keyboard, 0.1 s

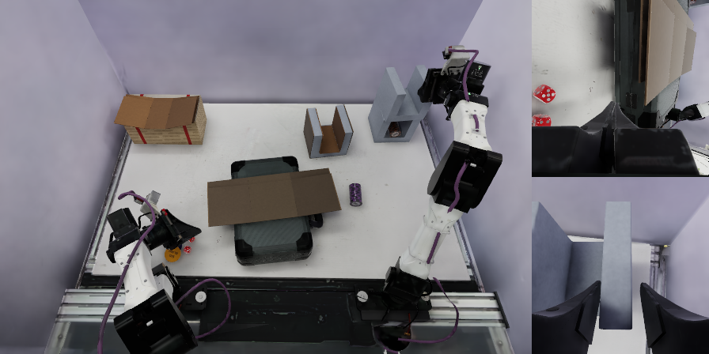R 501 726 787, -7 41 91, 100 1 8, 47. L -218 856 373, 60 47 64, 57 -82 6, 0. Camera 949, -2 84 54, 100 2 0

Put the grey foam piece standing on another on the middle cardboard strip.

R> x1 L> a1 f1
